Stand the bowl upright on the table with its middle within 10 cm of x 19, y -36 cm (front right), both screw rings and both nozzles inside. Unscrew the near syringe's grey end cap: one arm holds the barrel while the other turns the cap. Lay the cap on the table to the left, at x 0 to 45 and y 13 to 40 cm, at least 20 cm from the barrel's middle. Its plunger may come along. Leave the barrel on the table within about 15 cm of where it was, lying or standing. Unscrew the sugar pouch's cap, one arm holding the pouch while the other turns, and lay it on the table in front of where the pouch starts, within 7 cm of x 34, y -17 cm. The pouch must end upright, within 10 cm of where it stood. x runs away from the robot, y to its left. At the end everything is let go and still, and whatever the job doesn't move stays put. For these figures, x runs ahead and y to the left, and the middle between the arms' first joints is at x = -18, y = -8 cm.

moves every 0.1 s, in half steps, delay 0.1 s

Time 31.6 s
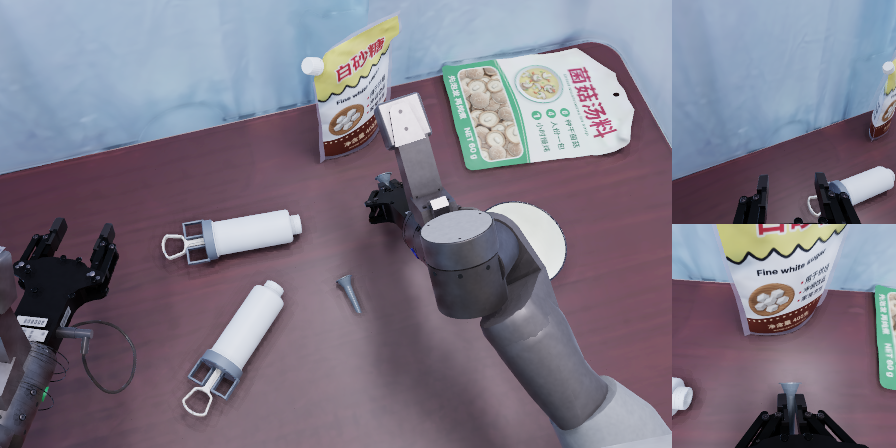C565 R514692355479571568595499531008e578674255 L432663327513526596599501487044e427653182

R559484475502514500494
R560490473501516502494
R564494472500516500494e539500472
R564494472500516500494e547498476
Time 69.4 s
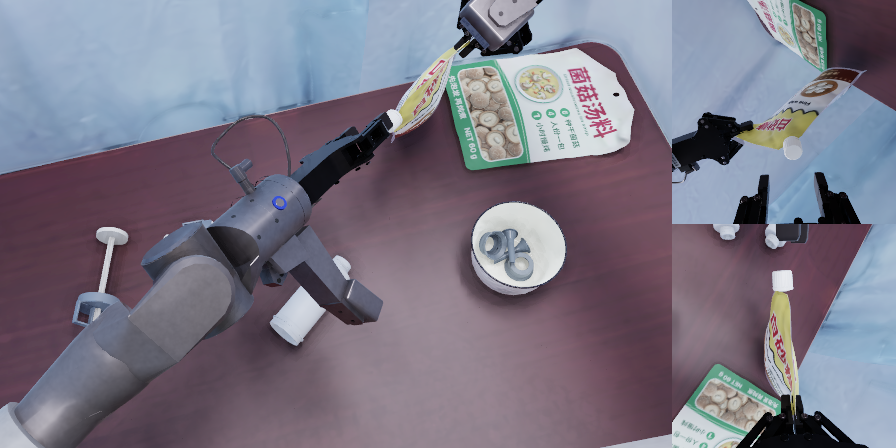C565 R533658380458591504432466565001e603582311 L506658354554533578433573515042e416644242

R498494500e504506501
R494496501
R496496501
R496494501
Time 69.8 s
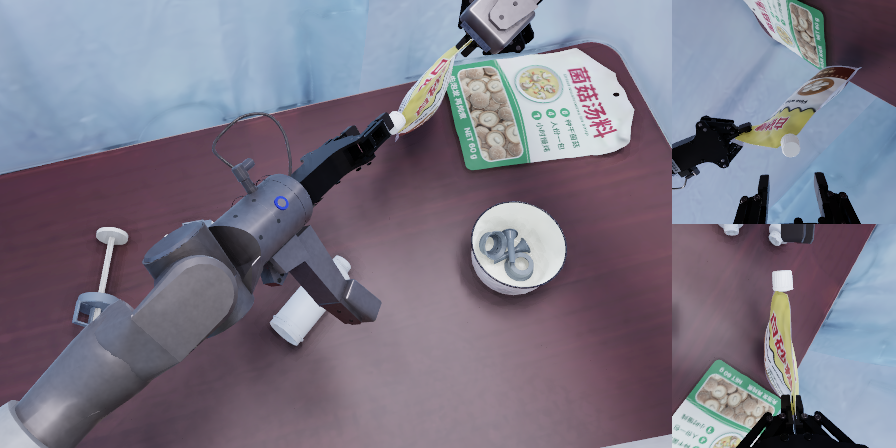C565 R533658379459591505431466564001e604583311 L506658354554533578432572517042e416644243

R500496502
R500496502
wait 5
L511510505505500497500
L522520511510498492500
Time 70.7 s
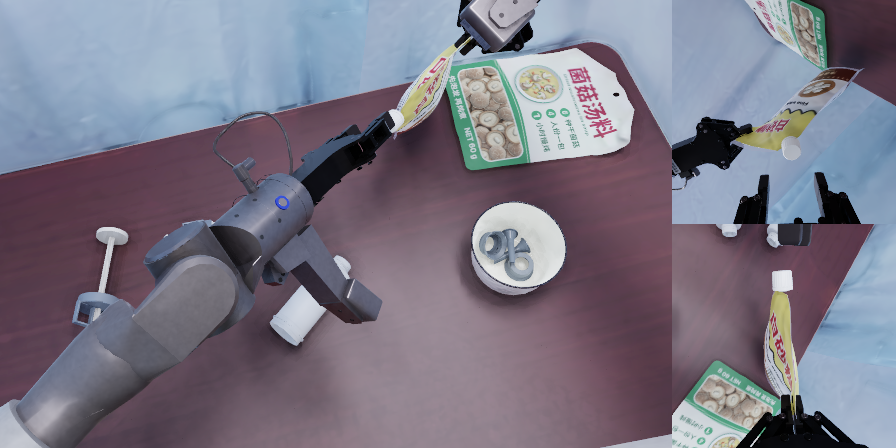C565 R533657379459591505431465564001e604583311 L507657355554531578433572518042e417644243

L529532515508498492500
L527532517505498495500
L516520510
L512514509
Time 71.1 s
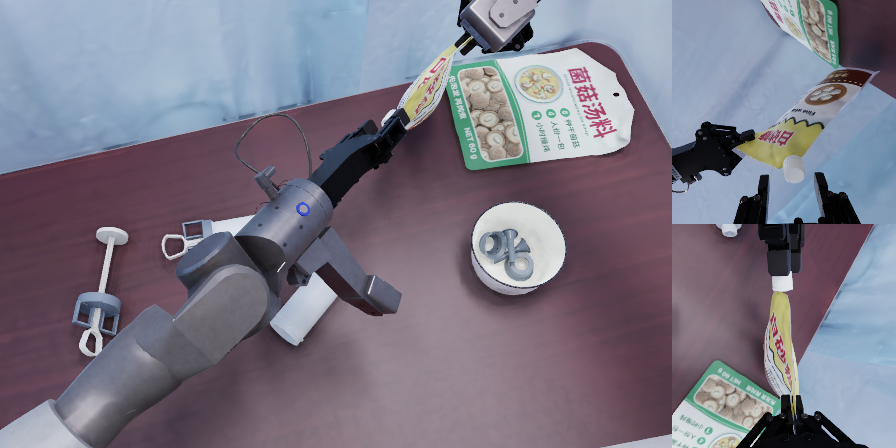C565 R533657379459591505431465564001e604583311 L511661358554524581435573521042e421648244

L513510515
L513508515500500498500
L506502508500500498460
L501502502500500500460
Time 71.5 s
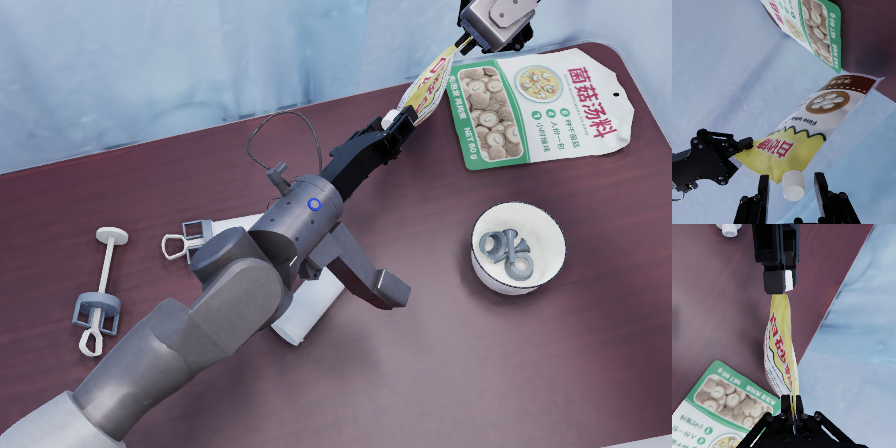C565 R533657379459591505431465564001e604583311 L514663361554524581436574521036e423649246

L500502500500500500471
L500500500500500500481
L500500500500500500481
L500500500500500500481
L500500500474490461490
L499500498448478424490
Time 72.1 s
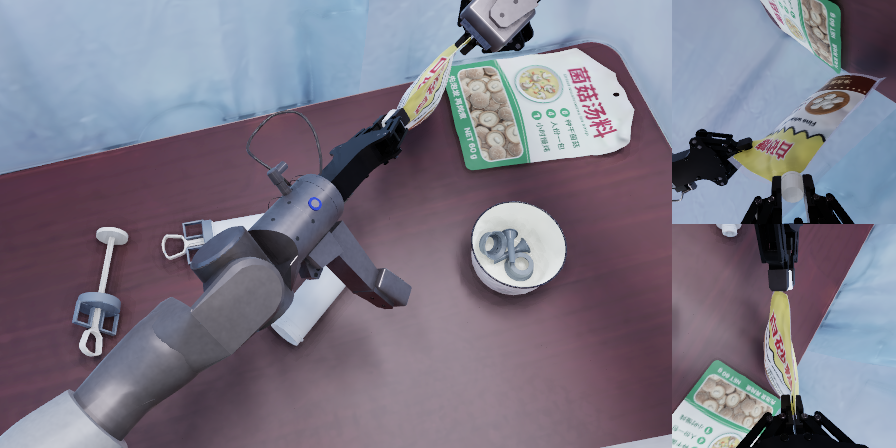C565 R533657380459591505431465564001e604583311 L514663361554524581440578518019e424651246

L499500498441472412490
L499500498441472410490
L499500498439472410490
L499500498439474410490
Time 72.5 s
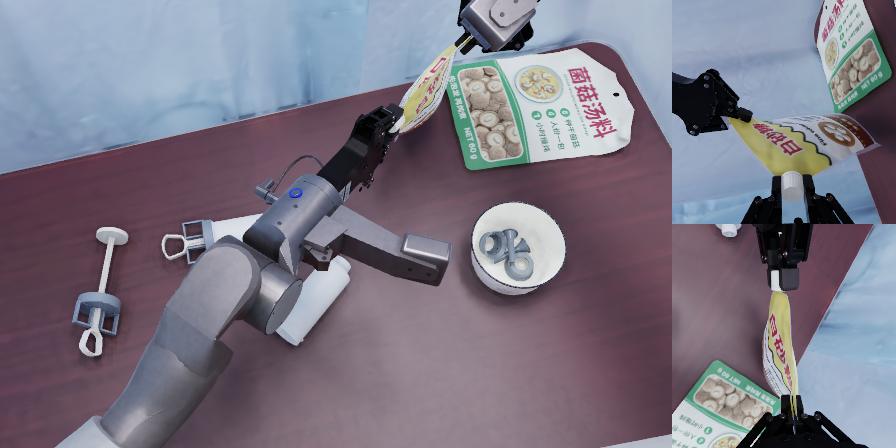C565 R533657380459591505431465564001e604583311 L514663360554525581498596472019e433660240

L499498496441474410490
L497498495441472410490
L499498498439472410490
L499498498439472410490
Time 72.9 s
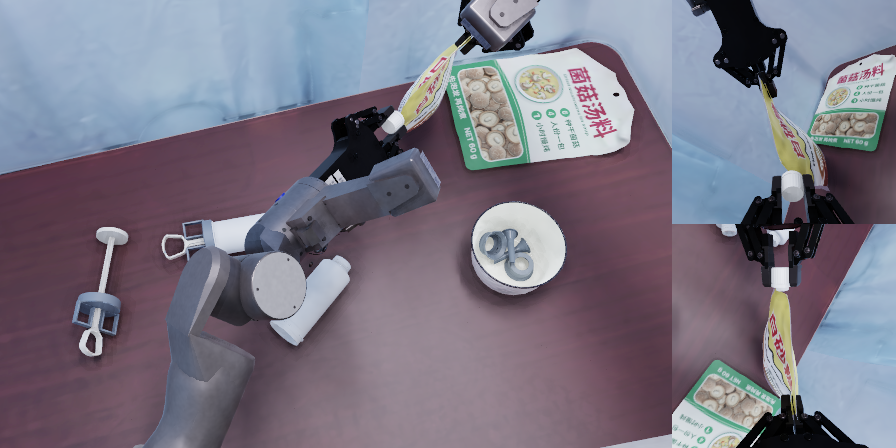C565 R533657380459591505431465564001e604583311 L514663360554525580565548441019e451670233

L499496498441472408490
L499496498441472408490
L496494493466484445490
L492494490492494484490e490502491
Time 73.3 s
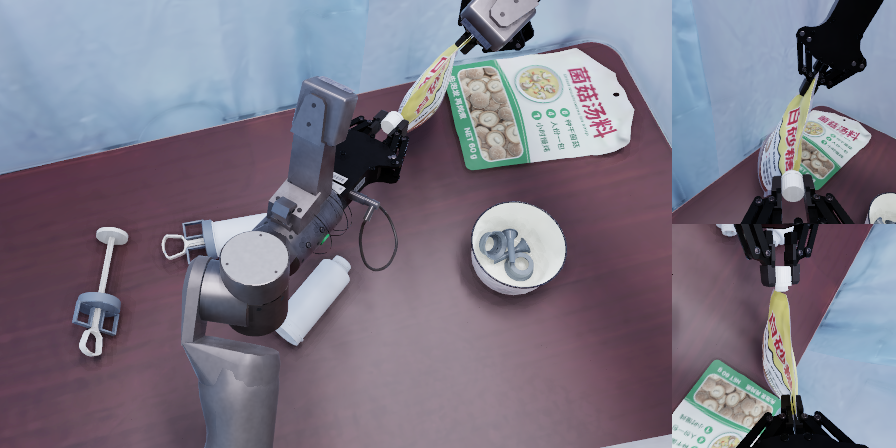C565 R533657380459591505431465564001e604583311 L514663359555525580584487447019e468674230

L491494488e454500493
L494496492
L497496497
hold
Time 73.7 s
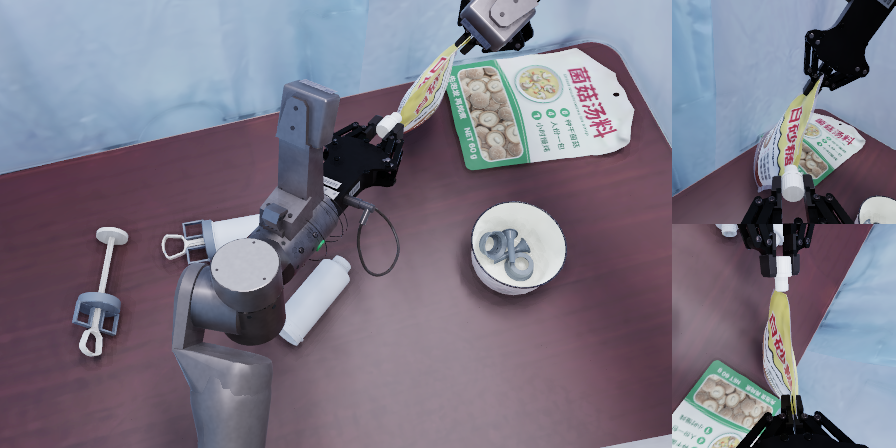C565 R533657380459591505431465564001e604583311 L513662357554525580584483449019e465674228

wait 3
L493494488
L487492478
R496504501491508504500 L488520483492506508490
R489508504484518508500 L492550492481510518490e447490525
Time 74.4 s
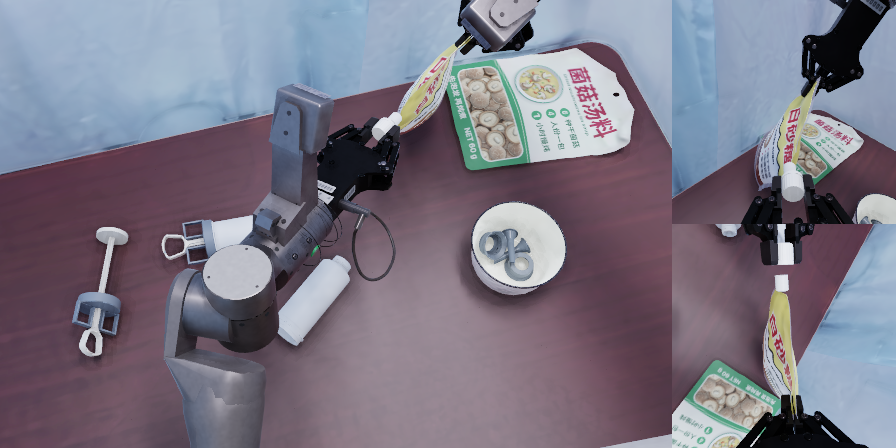C565 R533657379458591504432466565001e604583311 L511662355555526580584483448019e463674228

R488512509479524510500 L494560499478510526490e439482541
R488512509477526509500 L494562501479512530490
R486512509477528511500 L496564499479514530490
R486512509477526511500 L494566501479512530490
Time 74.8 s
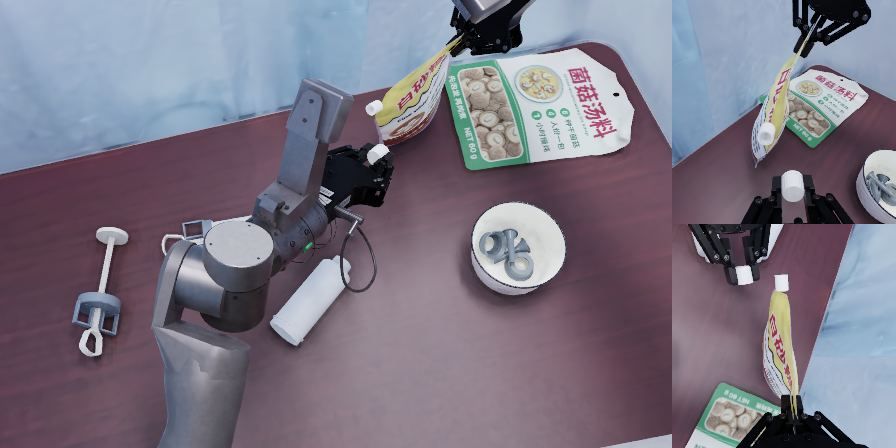C565 R530659380453588498446473580001e601587313 L510674354555547570582489443019e454671235

R486514507475526511500 L494566501479512530490
R486514509475526511500 L494566501477512529490
R486514509477526511500 L495566503479512528490
R488514509477528511500 L499568506480512526490
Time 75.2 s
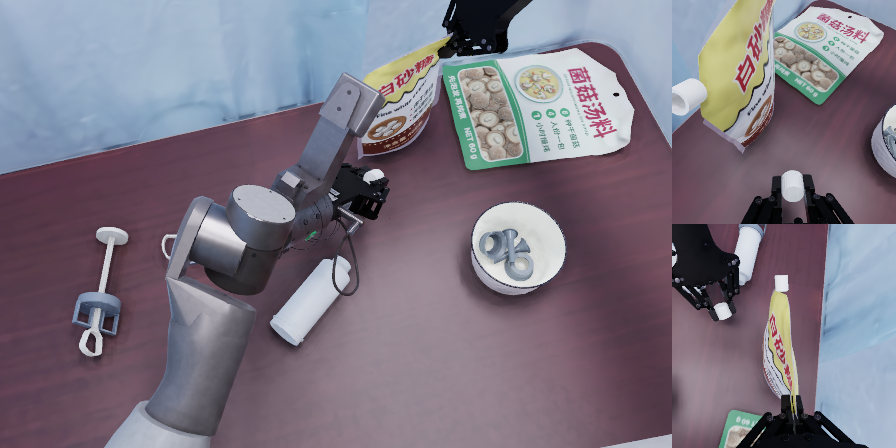C565 R527662381446584493464485592001e597592315 L510687353549567556578495437019e448665245

R488518506477526509500 L504570511482510523490
R488522506479524510500 L508566516485508519490
R489524504484516508500 L515560516489506514490
R493526504490510506500 L515554516493504511490
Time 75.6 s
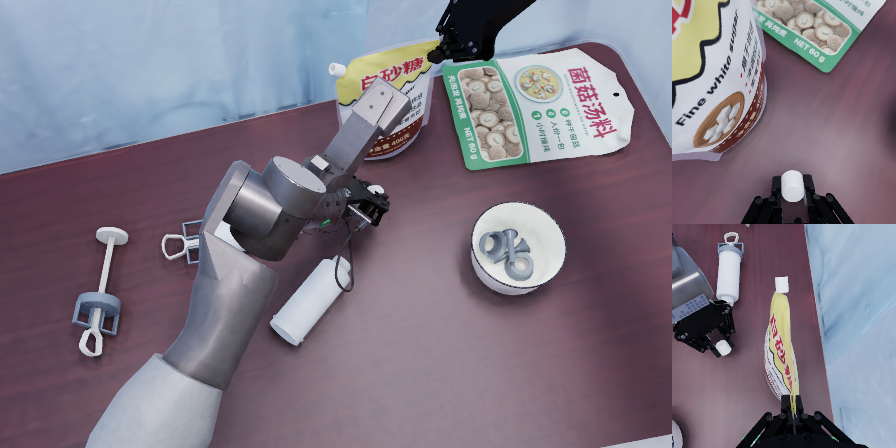C565 R525666383439579490481497598001e595597316 L511701355541580544574499433019e448660254

R497526503495506503500 L510542509497502505490
R500526502 L505534503
R500520498498500500536 L500520502500500502517
R501512496499500498536 L501512496498500501517e495496503
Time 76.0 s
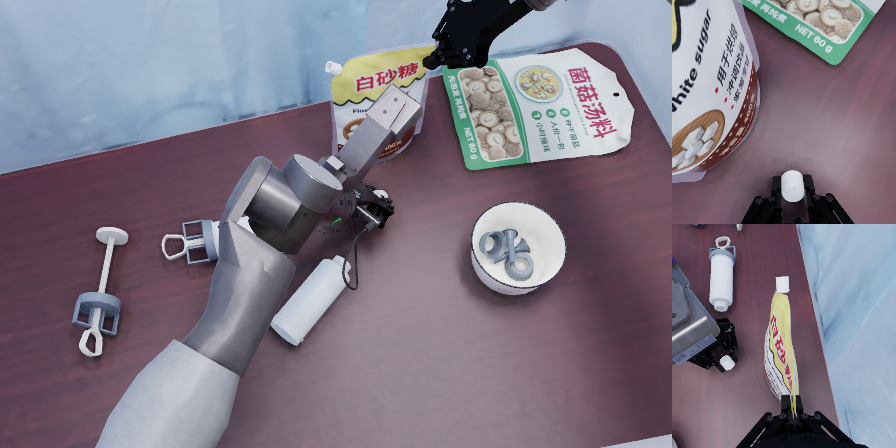C565 R524670384437577491485499599005e594601316 L512708357539582542573500432020e451659257

R501508494499500498527 L502504499498500500514e493494504
R502504499498500500508
R504502501 L496502501
R504502501
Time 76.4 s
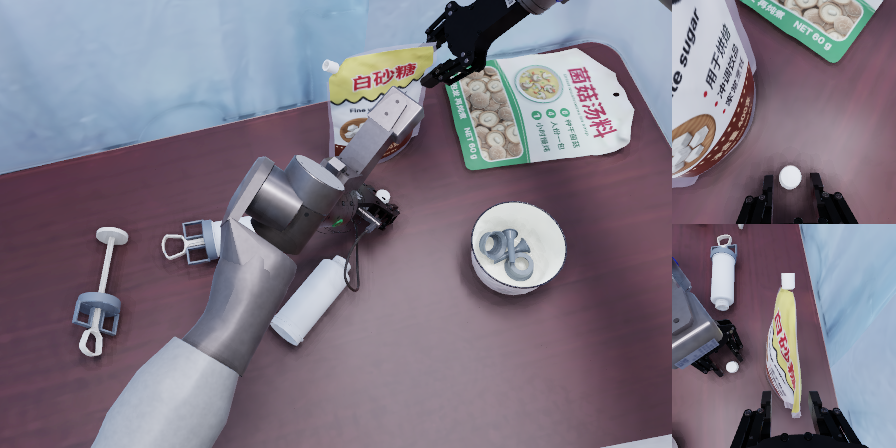C565 R524671383437577490485500599036e594601316 L513708357539582541573499432034e450658257

hold
R516468500 L485468484505500495500
R531436501 L472434471511500490500
R524412504 L466418463513500489500
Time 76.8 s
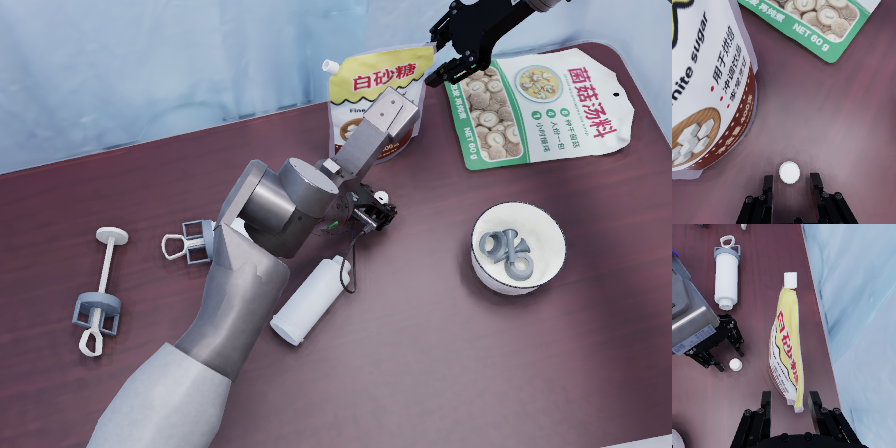C565 R527665383437577489485501599036e595599316 L510702355541580544573500432034e447659254

R509408498 L468418462513500489500
R499442496 L483450477508500494500
R500476502 L494484490
R502498500 L503500497
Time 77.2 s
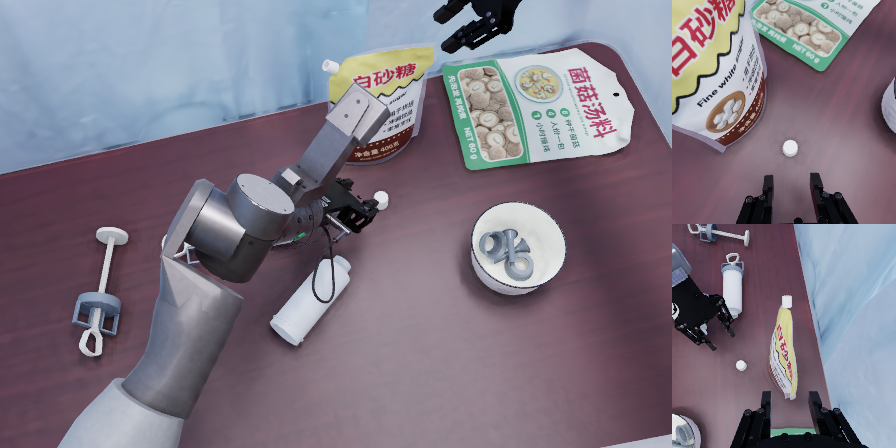C565 R528654383437577490485500599036e599593315 L505692350545575549573501432034e440660248

hold
hold
hold
hold
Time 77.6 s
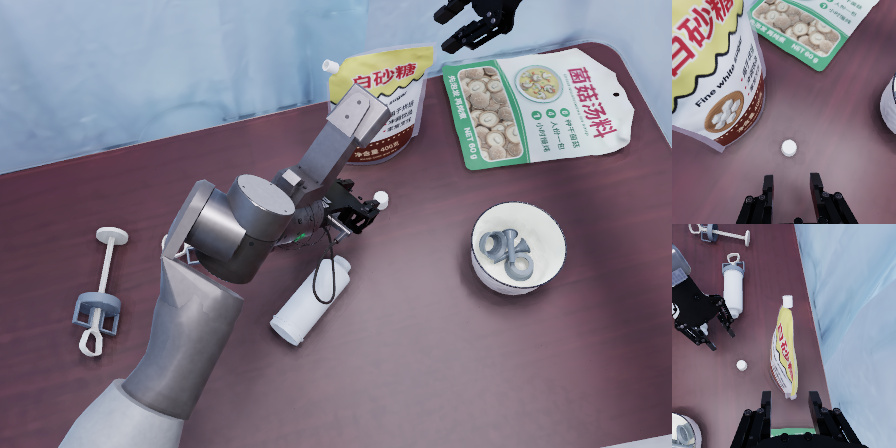C565 R528654383437577490485501599036e599593315 L506692350545575549573501432034e440660248

hold
hold
hold
hold
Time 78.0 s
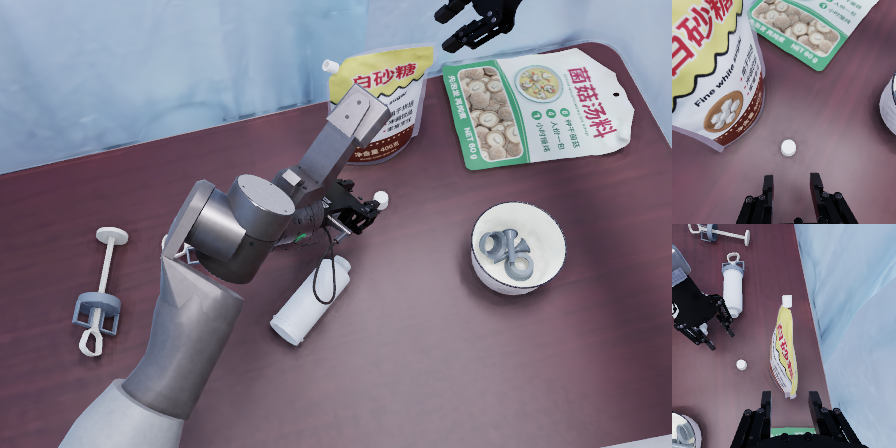C565 R528654383437577490485501599036e598593315 L506692350545575549573500432034e440660248

hold
hold
hold
hold
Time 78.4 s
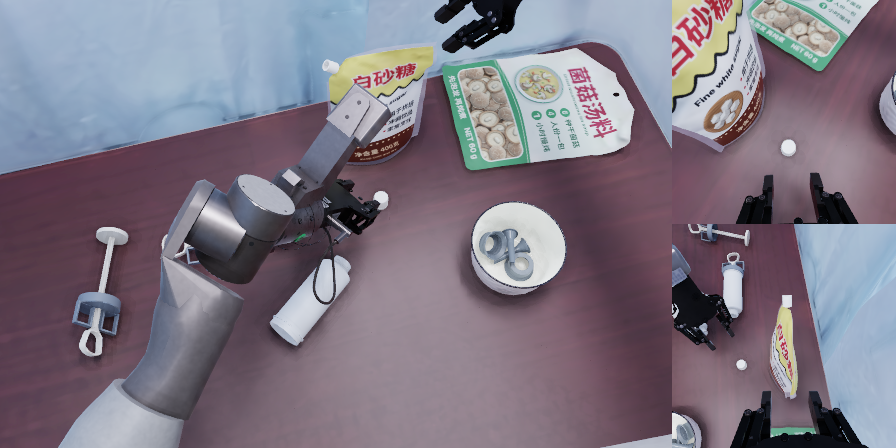C565 R528654383437577490485501599036e598593315 L506692350545575549573500432034e440660248

done
